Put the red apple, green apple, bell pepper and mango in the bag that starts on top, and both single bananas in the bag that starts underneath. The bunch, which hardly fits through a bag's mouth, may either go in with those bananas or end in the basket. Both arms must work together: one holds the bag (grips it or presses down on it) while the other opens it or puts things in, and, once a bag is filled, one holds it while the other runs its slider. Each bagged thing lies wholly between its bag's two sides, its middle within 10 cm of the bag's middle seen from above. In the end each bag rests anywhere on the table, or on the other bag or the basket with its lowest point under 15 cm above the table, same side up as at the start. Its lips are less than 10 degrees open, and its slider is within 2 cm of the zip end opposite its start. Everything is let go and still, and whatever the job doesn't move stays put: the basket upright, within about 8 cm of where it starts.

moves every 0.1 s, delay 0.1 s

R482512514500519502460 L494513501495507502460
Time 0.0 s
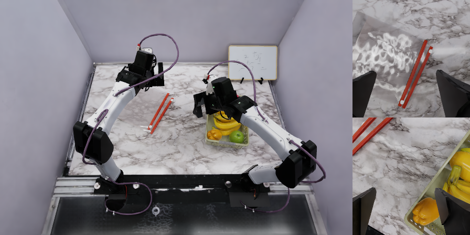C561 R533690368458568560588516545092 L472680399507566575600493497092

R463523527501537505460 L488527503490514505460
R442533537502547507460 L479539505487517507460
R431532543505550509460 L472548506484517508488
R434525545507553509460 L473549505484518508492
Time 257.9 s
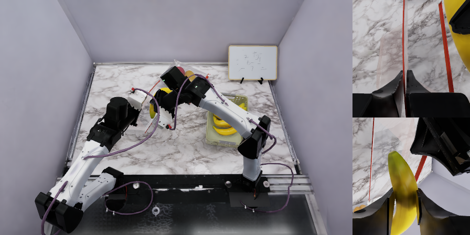C561 R478674358430571494429431512032 L461686361530550581587521455002

R501508500
R501508500
R501507500
R501504500
R500503501
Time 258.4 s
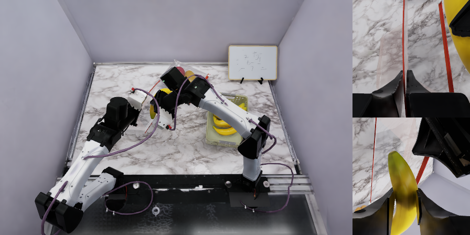C561 R479675357431572494428432513032 L461686361530550581587521455002

R500502501
R500502501
R491504503495499506490
R482506505490499513490
R481515511488499515490
R484522517488500513490
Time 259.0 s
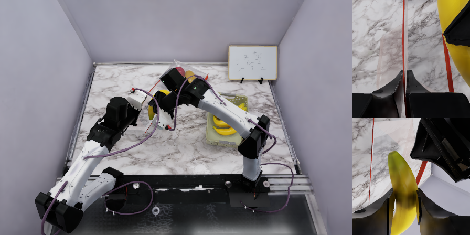C561 R475677356427567488432428515032 L461686361530550581587521455002

R490524519491501509490
R492527516494501505490
R494528508496500502490
R495526505497499500490
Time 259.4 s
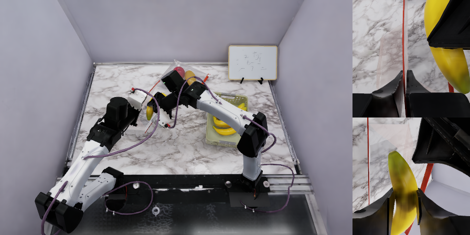C561 R474685359423562484436425519032 L461686361530550581587521455002

R497518505
R497511506
R498509505498500501515
R499509505498500500515
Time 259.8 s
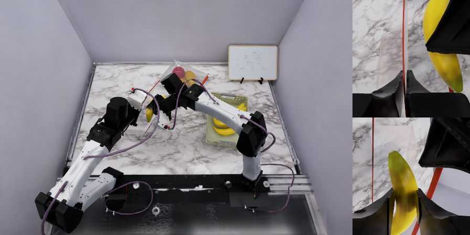C561 R473686359423561484437425519039 L461686361530550581587521455002

R499509504498500500514
R499509504
R500509504
R501508504
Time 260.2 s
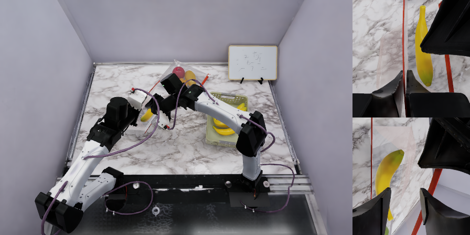C561 R472687360423561483437425519046 L461686361530550581587521455002

R502504504
R502501502
hold
hold
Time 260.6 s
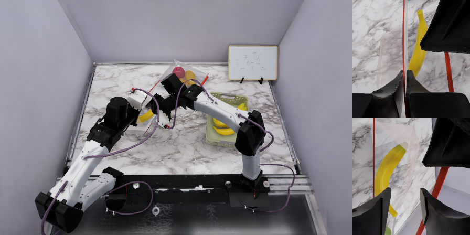C561 R473689361423561483436426521046 L461686361530550581587521455002

hold
hold
hold
hold
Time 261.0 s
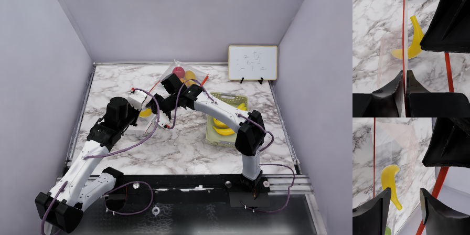C561 R473689361423561483436426521046 L461686361530550581587521455002

R516488500499502499500
R533477501497504497500
R555481500492514493500
R571483497488523490500
R582496488485531487500
R585510485483536483500
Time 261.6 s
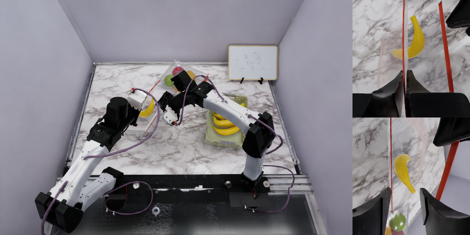C561 R489686361424565489437432537046 L461686361530550581587521455002

R588525484481538480500
R589531486480538479500
R590533486480538478500 L499496500499505492499
R591531484481538478500 L499493500498509485499
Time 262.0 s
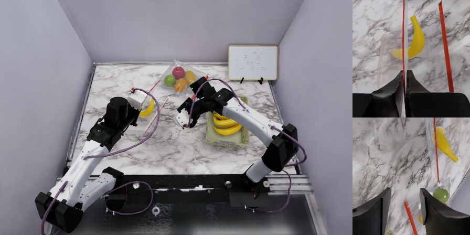C561 R517695355436577500447456572046 L460686361532550581587519454002

R590529482481537478500 L491489503498509481499
R591529480481537479500 L488487503499508480499
R590528480482537479500 L488487503499508480499
R589529480482536479500 L488487504500508480499
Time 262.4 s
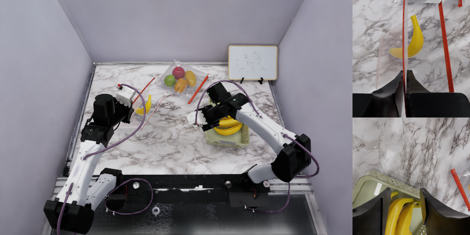C561 R538703352448586504467476591046 L453684364538546580589505455002

R585527481482535480500 L483488507499504481499
R582527482482534482500 L477490510499501483499
R558518485487524486500 L487491506499501488499
R535509487492513490500 L497492503500503492499
